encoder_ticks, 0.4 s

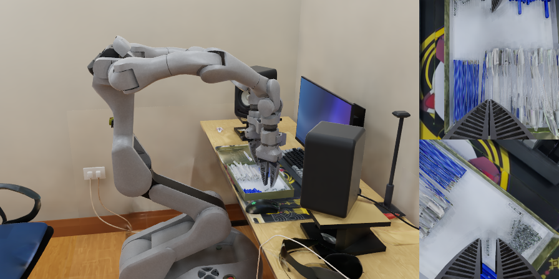R joints 22 -16 -140 -64 110 -57 16, 570 -171 31, 3 2 -100, 65 -76 0, 22. L joints -4 19 104 -73 -36 48 -55, 567 16 42, 1 -17 -99, -100 -3 -1, 0. Camera 108 -1759 819, 13 93 -34, 99 -13 0
2303,1869,454,1315,3304,1405,2228,22,1998,2265,3231,1219,1638,2594,1419,0

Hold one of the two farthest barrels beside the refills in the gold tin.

2291,1870,453,1316,3296,1419,2232,13,1998,2265,3231,1219,1638,2594,1419,0
